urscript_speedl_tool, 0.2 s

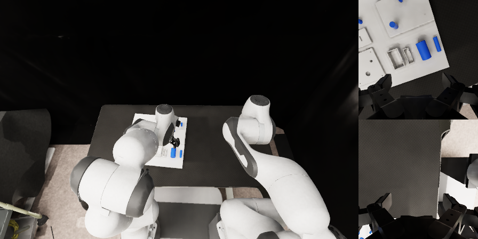R 293 894 474, -1 100 -3, -1 -3 -100, 85. L -66 1025 549, -1 100 1, 90 1 -43, 85. Camera 1202, 0 82 57, 100 0 0

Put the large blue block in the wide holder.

speedl(in_tool([0.000, 0.000, 0.000, 0.00, 0.00, 0.00]), a=5) # right
rq_move(0) # right
speedl(in_tool([0.039, 0.036, 0.111, -0.01, -0.02, -0.68]), a=5) # left
rq_move(0) # left
